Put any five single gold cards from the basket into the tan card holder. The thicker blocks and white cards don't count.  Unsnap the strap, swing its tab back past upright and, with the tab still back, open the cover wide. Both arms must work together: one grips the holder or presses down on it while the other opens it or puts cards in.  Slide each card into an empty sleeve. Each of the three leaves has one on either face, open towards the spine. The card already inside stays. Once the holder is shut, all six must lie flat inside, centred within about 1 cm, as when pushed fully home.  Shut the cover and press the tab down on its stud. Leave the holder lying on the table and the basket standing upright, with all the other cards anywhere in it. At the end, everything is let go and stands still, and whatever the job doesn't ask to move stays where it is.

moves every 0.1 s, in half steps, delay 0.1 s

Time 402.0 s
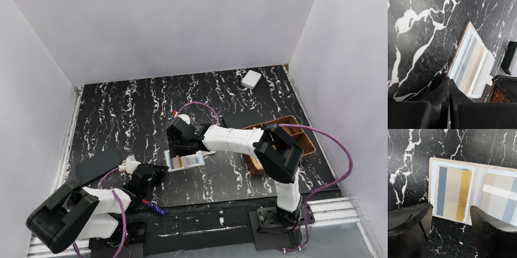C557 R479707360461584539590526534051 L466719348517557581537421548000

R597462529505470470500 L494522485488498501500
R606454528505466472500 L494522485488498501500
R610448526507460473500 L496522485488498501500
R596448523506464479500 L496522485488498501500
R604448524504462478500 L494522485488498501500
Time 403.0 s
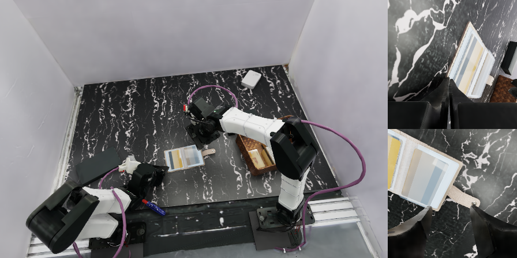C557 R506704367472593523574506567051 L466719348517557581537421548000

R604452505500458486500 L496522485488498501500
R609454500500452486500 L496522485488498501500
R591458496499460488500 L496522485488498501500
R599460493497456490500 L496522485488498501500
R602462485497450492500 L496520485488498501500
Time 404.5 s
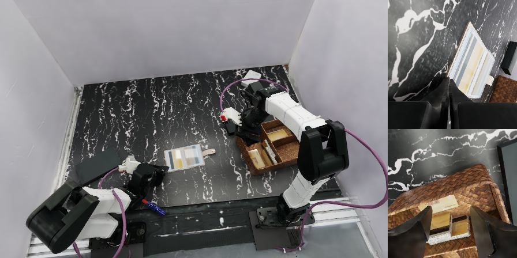C557 R549697368462592493499507600051 L466719348517557581537421548000

R552496427504440533500 L496522485488500501500
R544494426508444537500 L496522485488500501500
R525506434505458531500 L496522485488500501500
R511514441502470522500 L496520485488500501500
R498520449496480514500 L496520485488500501500
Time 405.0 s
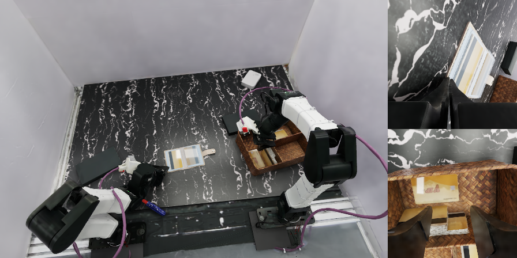C557 R557701362450586487474500597051 L466719348517557581537421548000

R496512459497488510500 L496522485488500501500
R498508466497494508500 L496522485488500501500
R498510466497496506500 L496522485488500501500
R498512464495496506500 L496522485488500501500
R500512464495496506500 L496522485488500501500
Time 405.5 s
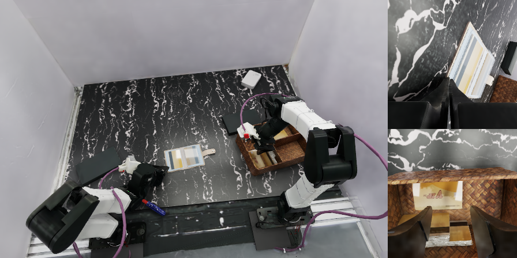C557 R556704361449585486470498595051 L466719348517557581537421548000

R500510466493498505500 L496522485488500501500
R500512464493498505500 L496522485488500501500
R500508464493498505500 L496522485488500501500
R502504464491498505500 L496522485488500501500
R502500464492498503500 L496522485488500501500
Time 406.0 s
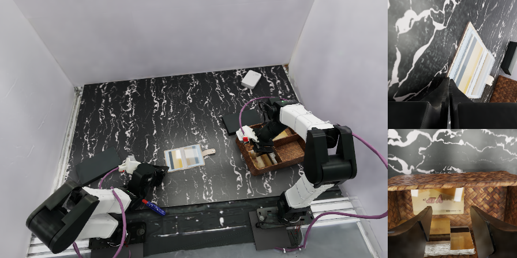C557 R555707361449585487469497595051 L466719348517557581537421548000

R504498464492498503500 L496522485488500501500
R504498462490498503500 L496522485488500501500
R506498462490500503500 L496520485488500501500
R506496466492500503500 L496520485488500501500
R505492472494500503500 L496522485488500501500
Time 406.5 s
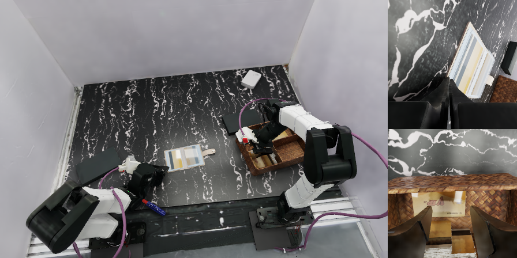C557 R555708359449585485469498595051 L466719348517557581537421548000

R504490482 L496522485488500501500
R503492490 L496522485488500501500
R502498496 L496522485488500501500
L496522485488500501500
L496522485488500501500
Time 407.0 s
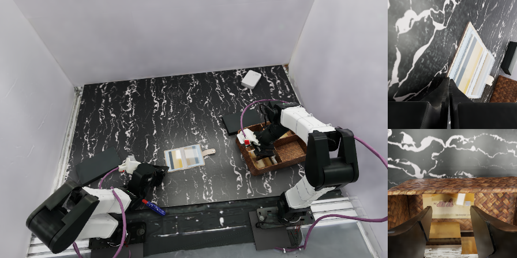C557 R555707356448583483468499595051 L466719348517557581537421548000

L496522485488500501500
L496522485488500501500
R502520502 L496522485488500501500
R502536502 L496522485488500501500
R502536502 L496522485488500501500
R501540508 L496522485488500501500
R500540514 L496520485488500501500
R500542514 L496520485488500501500
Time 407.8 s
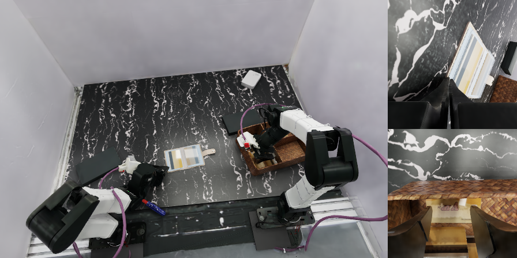C557 R555711354448583482469501595051 L466719348517557581537421548000

R500536514 L496522485488500501500
R500530516 L496522485488500501500
R500528514 L496522485488500501500
R501526512 L496522485488500501500
R501528510 L496522485488500501500
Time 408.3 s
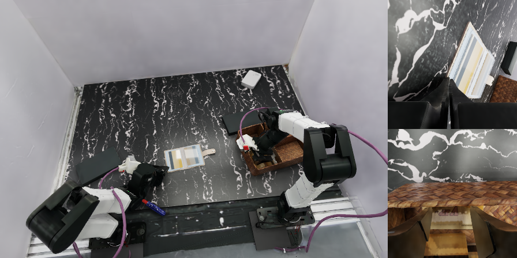C557 R555715355448583483469500595051 L466719348517557581537421548000

R499528512 L496522485488500501500
R499524510 L496522485488500501500
R499520510 L496522485488500501500
R499514510 L496522485488500501500
R499512510 L496522485488500501500
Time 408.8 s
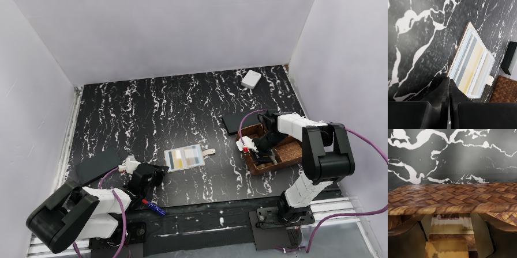C557 R555718355447583483469500595051 L466719348517557581537421548000

R499512508 L496522485488500501500
R499510506 L496522485488500501500
R499510506 L496520485488500501500
R500510502 L496522485488500501500
R500510502 L496522485488500501500
R502508502 L496522485488500501500
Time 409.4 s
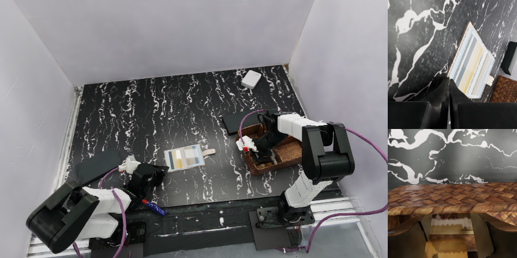C557 R555718355447583483469500595051 L466719348517557581537421548000

R504508504 L496522485488500501500
R504508502 L496522485488500501500
R504508502 L496522485488500501500
R504508502 L496522485488500501500
R504508502 L496522485488500501500
R504508502 L496522485488500501500
R501508510 L496520485488500501500
R498510518 L496520485488500501500
R495508526 L496522485488500501500
R494508534 L496522485488500501500
R494510536 L496522485488500501500
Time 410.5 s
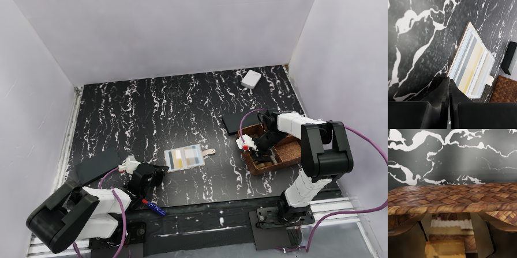C557 R554718357445582482470501595051 L466719348517557581537421548000

R494510540505498494500 L496522485488500501500
R498510534505498492500 L496522485488500501500
R501510528507498491500 L496522485488500501500
R504500523507498491500 L496522485488500501500
R504492521507498491500 L496522485488500501500
